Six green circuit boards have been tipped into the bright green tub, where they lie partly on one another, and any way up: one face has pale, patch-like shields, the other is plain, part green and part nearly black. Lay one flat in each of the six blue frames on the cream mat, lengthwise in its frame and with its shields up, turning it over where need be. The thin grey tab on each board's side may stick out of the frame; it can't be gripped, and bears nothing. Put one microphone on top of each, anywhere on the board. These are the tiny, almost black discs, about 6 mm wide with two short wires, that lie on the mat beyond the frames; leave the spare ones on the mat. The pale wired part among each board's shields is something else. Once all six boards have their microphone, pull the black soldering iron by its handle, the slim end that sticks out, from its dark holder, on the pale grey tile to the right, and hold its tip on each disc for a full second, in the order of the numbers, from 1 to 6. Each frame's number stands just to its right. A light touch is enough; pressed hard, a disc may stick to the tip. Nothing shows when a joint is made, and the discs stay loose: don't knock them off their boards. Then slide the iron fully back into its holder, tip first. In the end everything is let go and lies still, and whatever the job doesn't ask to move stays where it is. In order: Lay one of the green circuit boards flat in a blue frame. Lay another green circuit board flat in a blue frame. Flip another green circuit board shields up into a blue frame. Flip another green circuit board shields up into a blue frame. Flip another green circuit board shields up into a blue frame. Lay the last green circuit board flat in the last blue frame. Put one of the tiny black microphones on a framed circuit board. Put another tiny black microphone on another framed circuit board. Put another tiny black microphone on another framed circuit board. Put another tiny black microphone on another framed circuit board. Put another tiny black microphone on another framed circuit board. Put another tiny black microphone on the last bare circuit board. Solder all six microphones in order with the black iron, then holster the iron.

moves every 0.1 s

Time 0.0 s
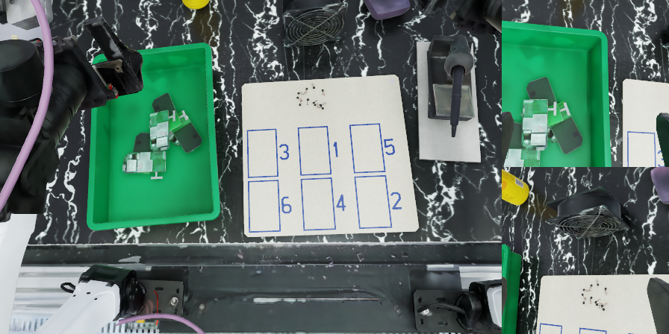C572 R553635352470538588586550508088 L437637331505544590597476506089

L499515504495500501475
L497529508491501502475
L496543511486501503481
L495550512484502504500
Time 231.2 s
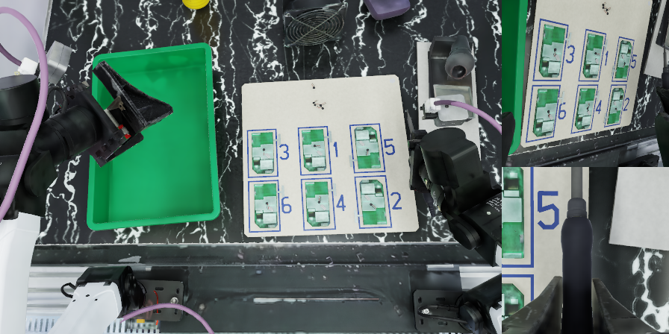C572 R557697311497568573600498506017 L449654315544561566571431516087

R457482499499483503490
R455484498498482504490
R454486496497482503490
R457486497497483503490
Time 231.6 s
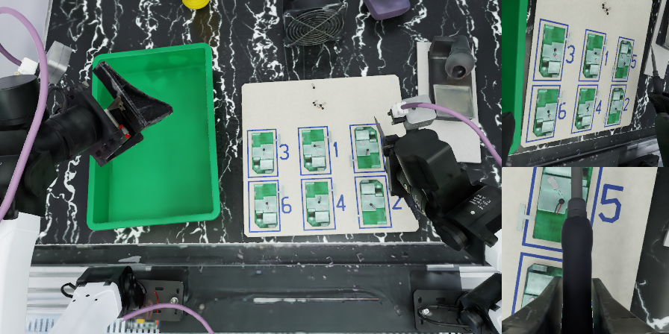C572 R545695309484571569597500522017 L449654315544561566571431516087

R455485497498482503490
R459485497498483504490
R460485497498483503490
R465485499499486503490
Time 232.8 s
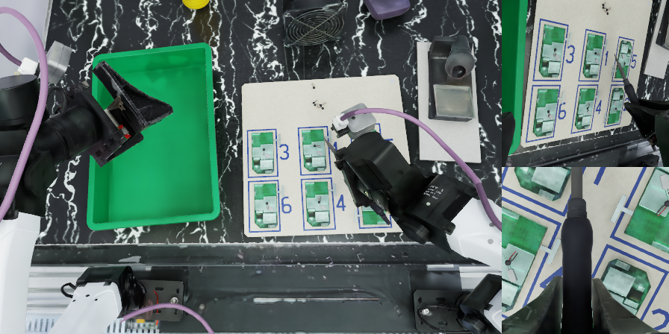C572 R528698304471578556590501544017 L449654315544561566571431516087

R483492504500494502490
R486490505500495503490
R487487506501496503490
R487486506501496503490
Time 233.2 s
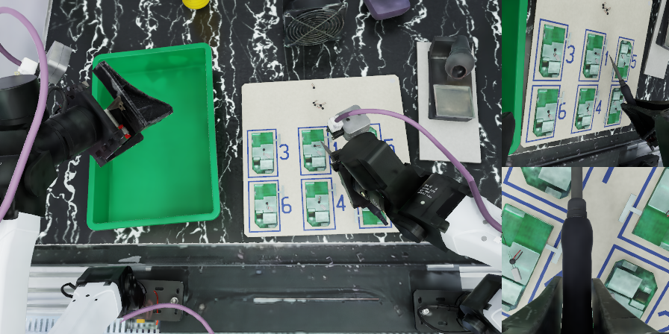C572 R527699303471578555589501546017 L449654315544561566571431516087

R488487506501497503490
R489489505501497503490
R491491504501497503490
R495495502
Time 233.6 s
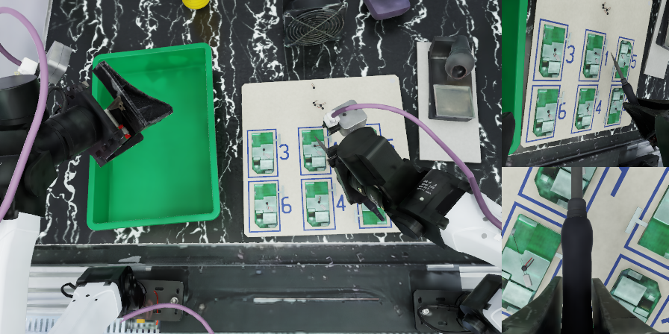C572 R525696304468577555588503548017 L449654315544561566571431516087

R497498501
R499498501
R500498502
R500499502
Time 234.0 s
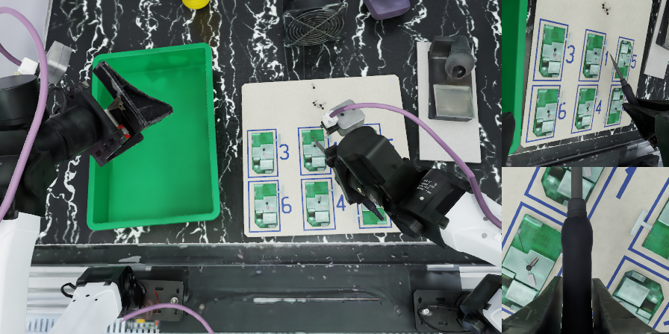C572 R524696304467577554587504549017 L449654315544561566571431516087

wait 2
R501505501499501498490
R502509500498501497490
R503511500497501497490
R504511500498501497490
R504510500498501497490
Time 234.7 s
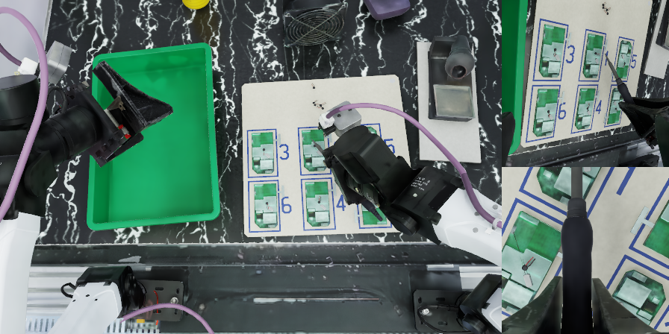C572 R524699304469580552587503549017 L449654315544561566571431516087

R504511499498500497490
R504511499498500497490
R504509500498500497490
R503506500
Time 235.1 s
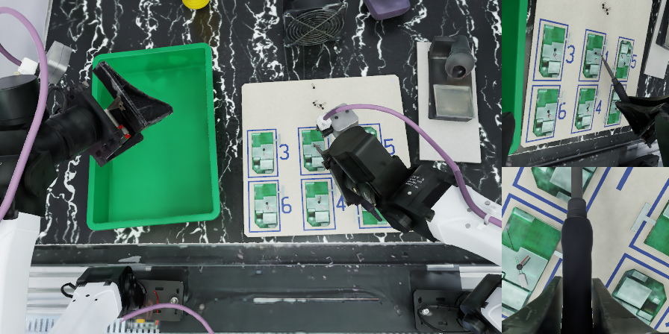C572 R524701304470581550587501549017 L449654315544561566571431516087

R503504500
R502502501
R502501501
R502501501
R502501501
R502501500
hold
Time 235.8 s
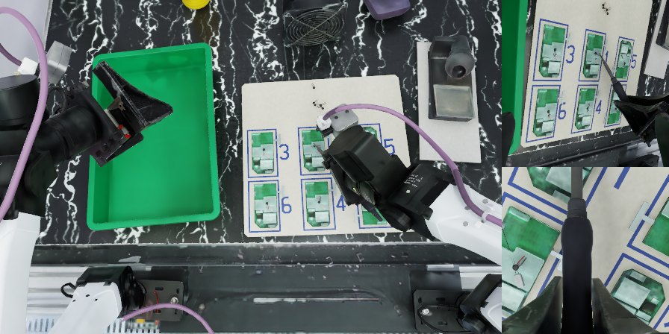C572 R525702304471582550587501549017 L449654315544561566571431516087

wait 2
R501503499499503501490
R500505498497505502490
R501508497496505501490
R501510497496505500490
R501508497497503500490
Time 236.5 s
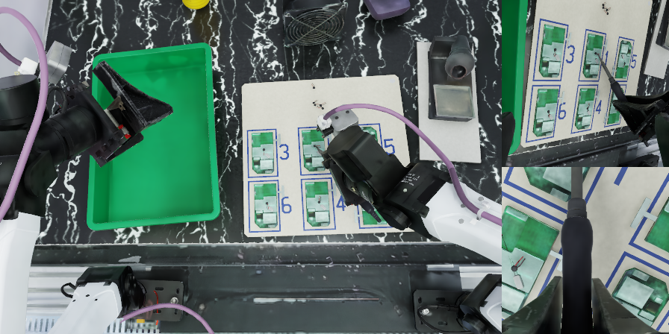C572 R525704304473583548588502547017 L449654315544561566571431516087

R501505498498503500490
R501502498
R501502498
R501502498
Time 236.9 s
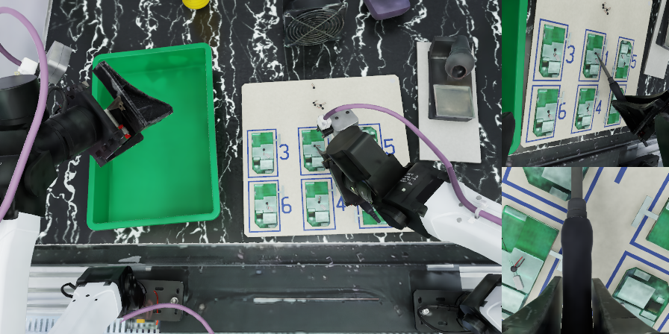C572 R525704304473583548589502546017 L449654315544561566571431516087

R501502498
R501502499
R501502499
R501502499
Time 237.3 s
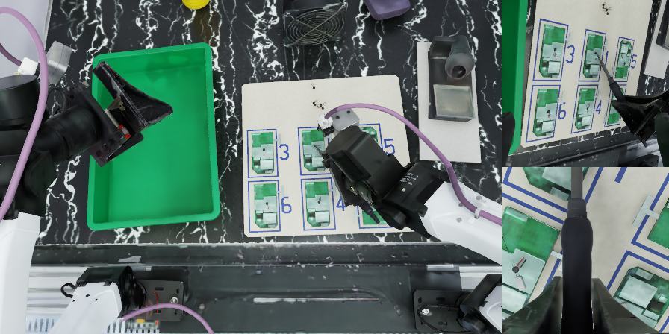C572 R525704303473583548589503545017 L449654315544561566571431516087

R501502499
R501502499
R502502499
R502502499
R502502499
R502502499
R502502499
R502502500
R502502499
R502502500
R502501499
R502502499
R502501499
R502501499
R502501499
R501501499
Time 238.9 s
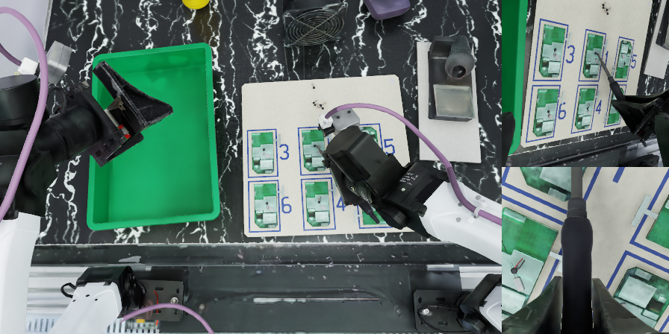C572 R525704304474584548590502544017 L449654315544561566571431516087

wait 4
R498494500501499503490
R497489501503499504490
R497489501503499504490
R496489500502499504490
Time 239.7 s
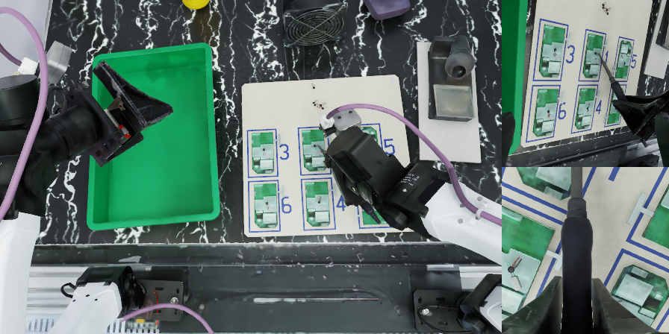C572 R526704304474583549590502544017 L449654315544561566571431516087

R496492501502499503490
R497494500501499503490
R497494500501499503490
R497494500501499503490
R496495500501499503490
